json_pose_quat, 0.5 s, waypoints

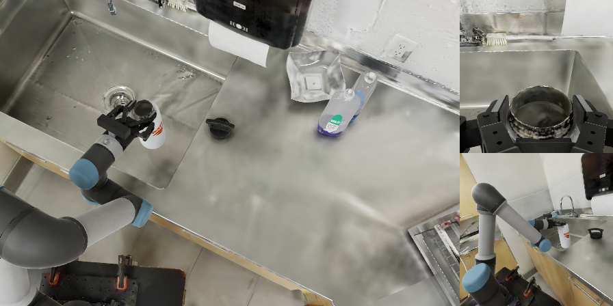R 636 -162 366, 85 -40 -34, -43 -90 0, 61. Camera 113 -452 1628, 30 2 -95, 6 -100 0
{"arm": {"position": [0.636, -0.162, 0.366], "rotation": [0.126, 0.800, -0.178, 0.559], "gripper": 0.061}}

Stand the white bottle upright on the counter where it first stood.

{"arm": {"position": [0.551, -0.222, 0.519], "rotation": [0.253, 0.722, -0.328, 0.554], "gripper": 0.020}}
